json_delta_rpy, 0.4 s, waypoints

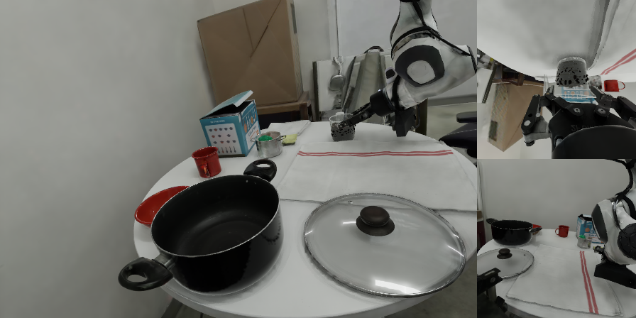R 664 -265 70, 87 17 -47, -20 98 0, 88. Camera 188 457 362, 79 -48 -39, -58 -78 -22

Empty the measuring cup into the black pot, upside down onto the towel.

{"arm": {"position": {"x": 9.0, "y": 0.3, "z": -13.2}, "rotation": {"roll": -0.1, "pitch": -0.4, "yaw": -0.2}}}
